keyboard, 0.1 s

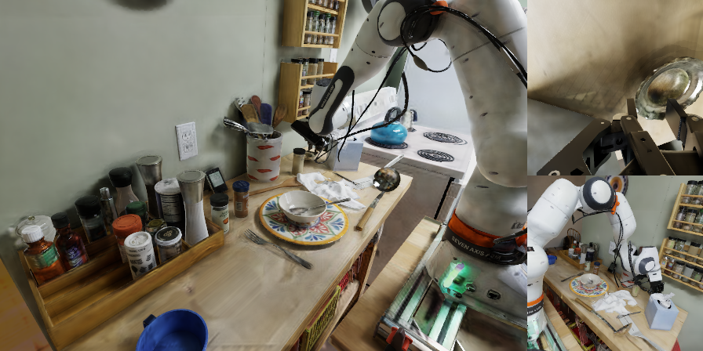R 244 406 1095, 6 91 42, -62 -29 73, 35. Camera 468, 2 45 90, 100 -4 0

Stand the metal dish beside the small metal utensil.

> d1 f7 w4
